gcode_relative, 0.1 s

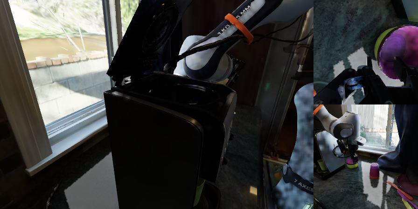R 440 27 102, 16 24 -96, 54 79 29, 40. Camera 240 538 446, 41 -83 -39, -90 -44 0

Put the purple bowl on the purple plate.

G91 G1 X0.6 Y0.3 Z-2.8
